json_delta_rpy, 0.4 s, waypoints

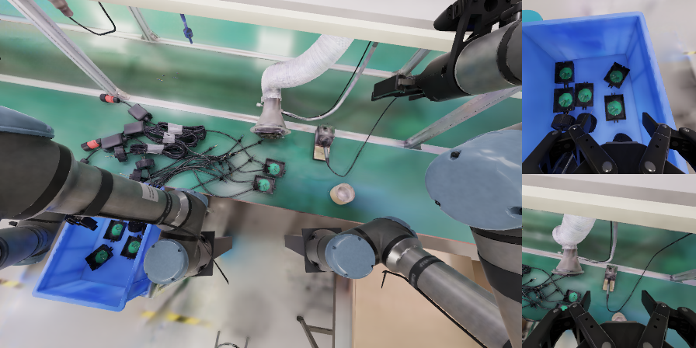R 370 -321 433, 48 0 -88, 0 -100 0, 88. L 113 689 27, -37 10 -92, 28 96 -1, 88. Camera 72 2 769, 31 -2 -95, -3 -100 2

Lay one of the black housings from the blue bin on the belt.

{"left": {"position": {"x": -18.0, "y": 11.3, "z": -64.2}, "rotation": {"roll": 0.0, "pitch": 0.0, "yaw": 3.9}}}
